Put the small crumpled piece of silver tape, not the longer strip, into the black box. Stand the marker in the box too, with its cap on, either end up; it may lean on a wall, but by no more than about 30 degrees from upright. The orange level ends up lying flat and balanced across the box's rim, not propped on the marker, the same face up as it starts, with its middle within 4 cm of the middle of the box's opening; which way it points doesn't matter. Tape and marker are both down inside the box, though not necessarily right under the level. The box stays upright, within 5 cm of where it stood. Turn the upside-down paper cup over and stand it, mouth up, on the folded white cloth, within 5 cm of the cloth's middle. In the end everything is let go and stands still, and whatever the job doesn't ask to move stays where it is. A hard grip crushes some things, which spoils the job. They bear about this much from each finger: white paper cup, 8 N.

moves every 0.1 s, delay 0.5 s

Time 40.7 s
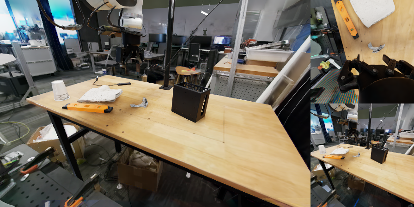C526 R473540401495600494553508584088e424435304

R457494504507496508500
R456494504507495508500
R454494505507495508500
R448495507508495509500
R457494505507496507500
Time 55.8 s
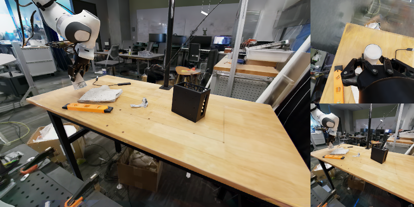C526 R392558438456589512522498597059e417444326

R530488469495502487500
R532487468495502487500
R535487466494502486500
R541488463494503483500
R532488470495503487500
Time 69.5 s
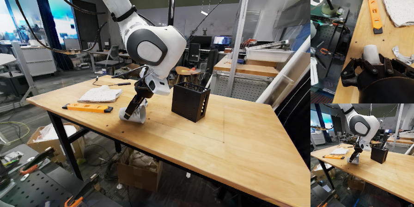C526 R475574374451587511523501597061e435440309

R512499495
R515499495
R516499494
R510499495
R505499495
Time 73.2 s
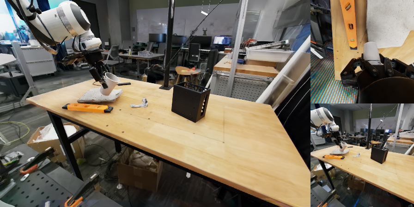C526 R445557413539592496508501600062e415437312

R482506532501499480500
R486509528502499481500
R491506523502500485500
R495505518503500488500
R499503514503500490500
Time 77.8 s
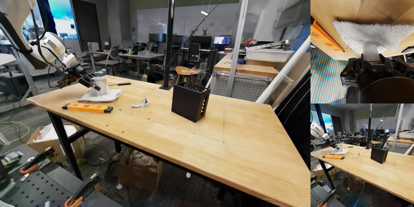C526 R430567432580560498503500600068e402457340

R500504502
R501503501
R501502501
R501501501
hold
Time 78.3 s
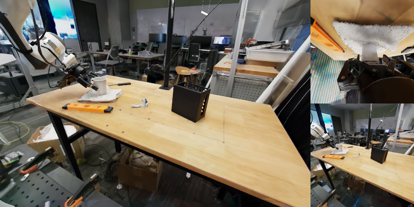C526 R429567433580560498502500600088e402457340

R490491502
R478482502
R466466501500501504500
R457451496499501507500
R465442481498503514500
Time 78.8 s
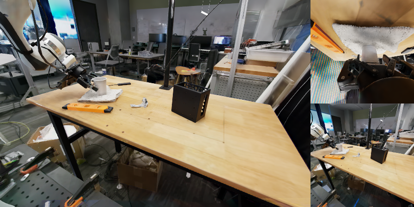C526 R429568433580560498502500600088e401457340

R476438468497502519500
R493448455497502523484
R504462444498501525484
R506478453498500519487
R506489450499500519500
R503495447499499522500
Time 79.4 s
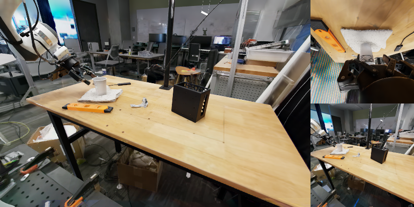C526 R418558435574567500504497600088e401453336

R502499443500499525500
R505498440500500526500
R507500438501500526500
R506504439502500526500
R503503453502499519500
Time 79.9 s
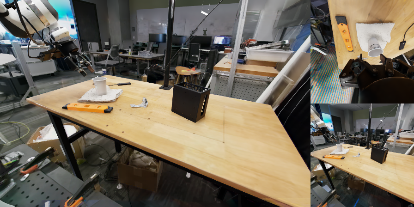C526 R420547421552585497509498600072e408440316

R500509460502499516500
R497514468502498515500
R496517472502498515500
R498514477502498512500
R498512483501499509500
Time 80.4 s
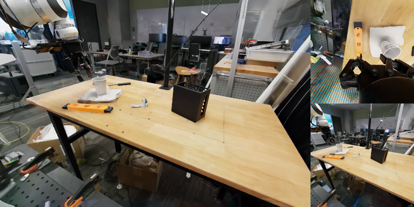C526 R423549406526597497512500599072e411434301

R496509487501499508500
R494508490501498507500
R495508491501498506500
R496506492501498505500
R496506493500498505500
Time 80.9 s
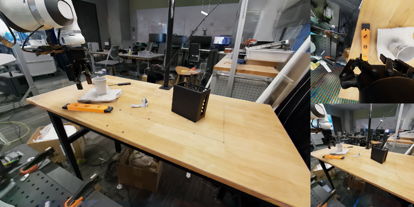C526 R424555397510599499512500599072e412432294

R496507495500498505500
R496508496500499505500
R497507496500499505500
R497505497500498504500
R497503497500498503500
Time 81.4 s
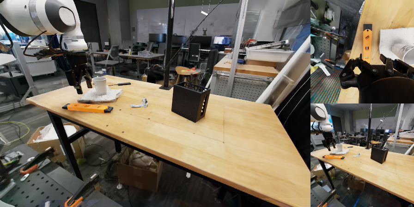C526 R424559395505600500513499599072e412432293

R496502498500498503500
R496501498499498503500
R496501498499498503500
R497501498
R499501498
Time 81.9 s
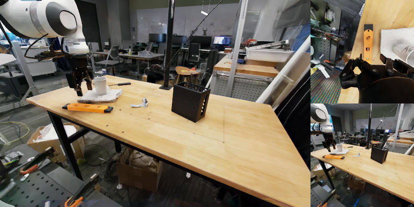C526 R424561394503600501513499599072e412432294

R499500498
hold
hold
hold
hold
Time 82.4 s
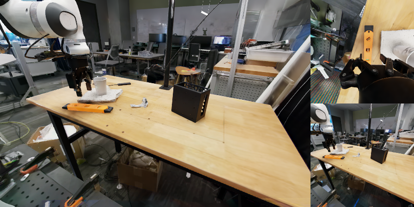C526 R423561394501600501511499599072e412432294

hold
hold
hold
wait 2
R501510501
R502522500
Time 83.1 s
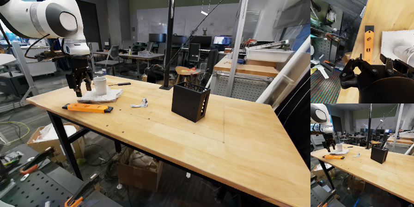C526 R423561394500600500511500599072e413432294

R502533500
R503542502
R503541503
R503537504
R502529504
R502523504
R502515504
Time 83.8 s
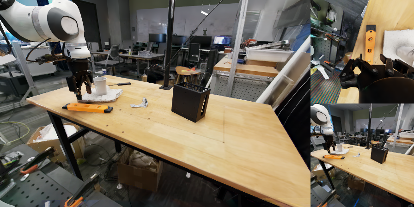C526 R423566393500600498511502599072e413433297

R502509504503500499500
R501505503503500499500
R501503503503500499500
R501503503503500499460
R501503503503500499460
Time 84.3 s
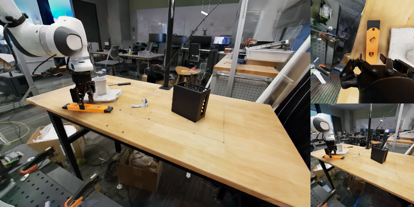C526 R424578393499600497512503599072e414435305

R501503501502500499460
R501502500501500499460
R501501500500500499469
R501500500500500499478
R501500500500500499479
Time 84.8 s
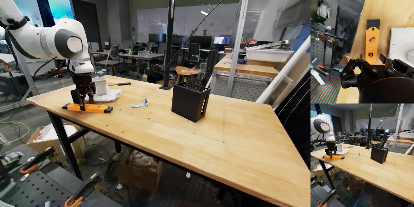C526 R424578393500600499512501599065e414435306

R501500500500500499479
R501500500500500499479
hold
hold
hold
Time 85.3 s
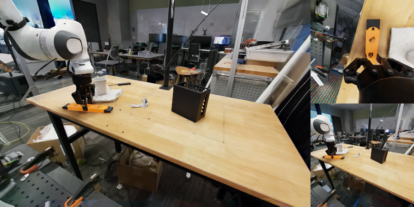C526 R424579393500600500512500599041e414435306

hold
R501487500500499500490
R502473500500498500490
R513454499500495501490
R522437498499492501490
R534427497499491501490
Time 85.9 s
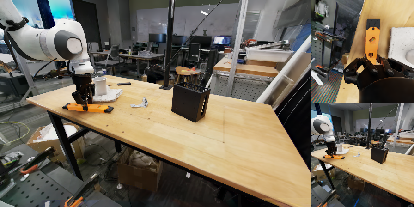C526 R424579393501600500511500599041e414435306

R541425495500490501490
R547430493500490501490
R550436492499489501490
R547449493499490502490
R543459495498490502490
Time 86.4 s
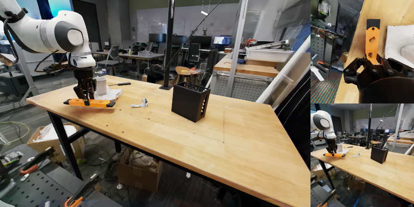C526 R428570394501600500509500600041e414434301

R540466496498490502490
R539472497498490502490
R540476498498490502490
R542478498498490502490
R544483499498490502490
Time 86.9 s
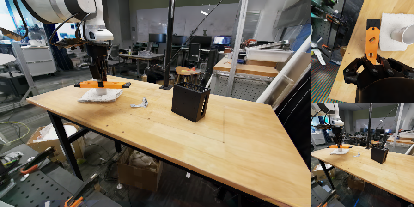C526 R448548393502600502501498600041e415432289

R545486501498490503490
R546489501498490503490
R546491502498490503490
R546493503498490503490
R545494504498490503490
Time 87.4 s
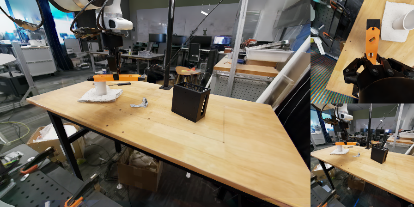C526 R466540391503600502492498600041e417432289

R545494505499490503490
R544494505499490504490
R544494505499490504490
R543493506499490505490
R543492508500490505490
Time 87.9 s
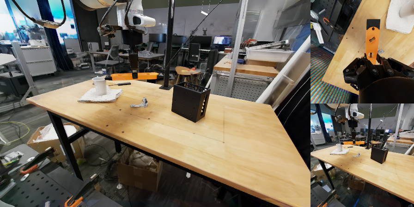C526 R483538390503600501485499599041e421433293

R543492509500490505490
R543491509500490505490
R543491509501490505490
R544491509501490505490
R544490510501490505490
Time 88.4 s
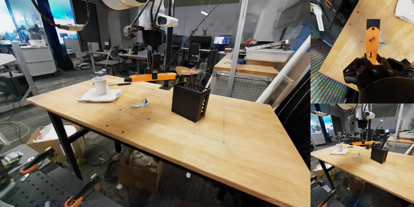C526 R502538388505600500477501597041e426435301

R544490510501490505490
R544490511501490505490
R530491512501492504490
R525498513501491504490
R520503514501491504490
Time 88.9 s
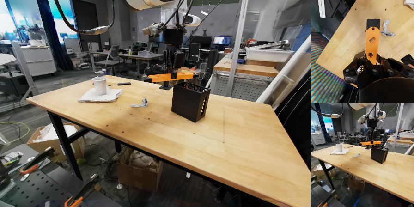C526 R521537387504600499469502595041e433439308

R518506513502490504490
R515505512502491504490
R510506512502492504490
R504505513502493504490
R500504514503494504490
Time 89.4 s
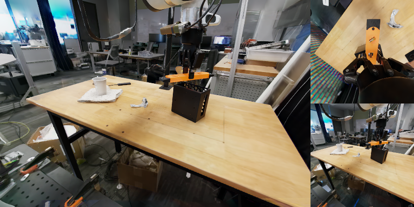C526 R537537386504600498462503593041e441445315

R498503514503494504490
R498501514503494503490
R498501514503494503490
R498501514504494503490
R498502514504495503490
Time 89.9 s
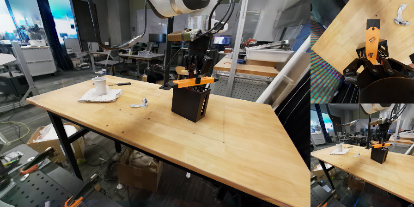C526 R542542386503600497458504591041e445449318

R498500515504495502490
R498498515504495502490
R497498515504496502490
R497498514504496502490
R497498514504496502490
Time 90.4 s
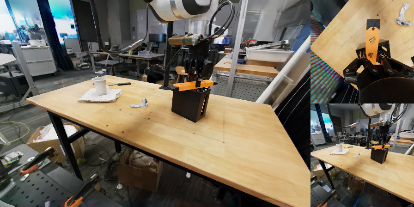C526 R543545385502600496456504590041e446450319

R497498514504496502490
R497498513503496502490
R498498509502497501490
R499497505
R499498501
R499498499
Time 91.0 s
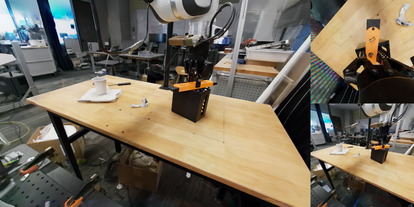C526 R543545386501600498455503589041e447450320

R499498498
R499499498
R499499498
R499499498
R499499498
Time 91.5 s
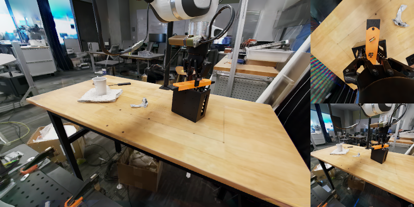C526 R542545390501600500452500588041e447451320

R499499498
R499499498
R498499499
R499499499
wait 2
R499499499500501500531
R499499499500501500531
R499499499500501500531
R499499499500501500523
R499500499500501500515
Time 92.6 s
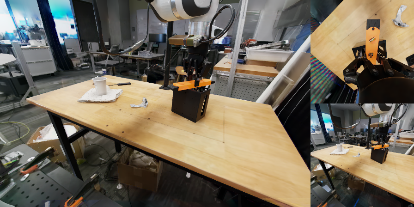C526 R542545389500600500452500588041e447451320

R499500499500501500506
hold
hold
hold
hold
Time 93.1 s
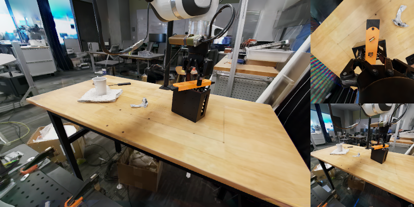C526 R542545389500600500452500588073e447451320

hold
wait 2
R499490500
R499480500
R499464500
R501452501
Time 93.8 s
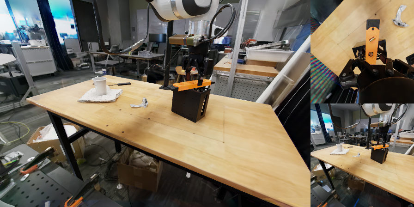C526 R542544389500600500453500588072e447450320

R502444501
R504441500
R505459500
R507478500
R508494500
R509502499497499499500
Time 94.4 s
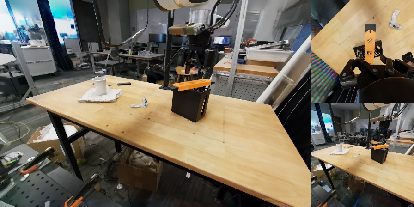C526 R541535389499600501453499588072e446449318

R509504499497499499500
R510503500497499498500
R510503501498499498500
R507503501
R505502502
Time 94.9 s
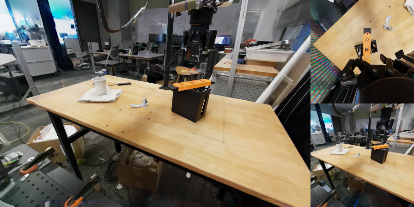C526 R540521389499600502453497588072e444447316

R502500501
hold
hold
R498499500
R498500500
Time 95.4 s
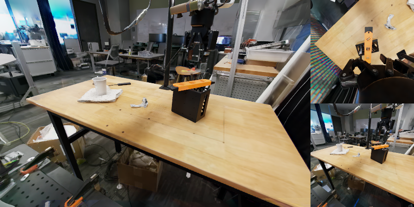C526 R542522389500600500453500588072e445448317

R498500499
hold
hold
hold
hold
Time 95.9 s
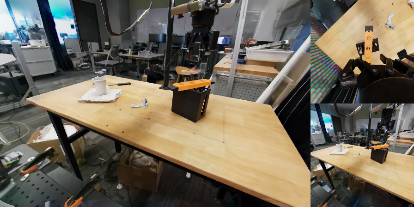C526 R542522389500600500453500588072e446448318

hold
hold
hold
hold
hold
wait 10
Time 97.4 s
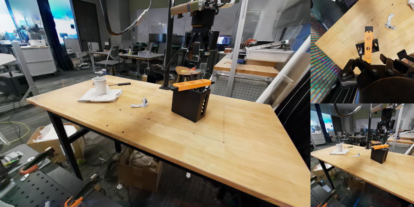C526 R542522389500600500453500588072e446448317

hold
hold
hold
hold
hold
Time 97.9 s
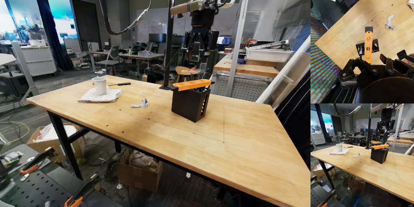C526 R542522389500600500452500588072e446448317

done
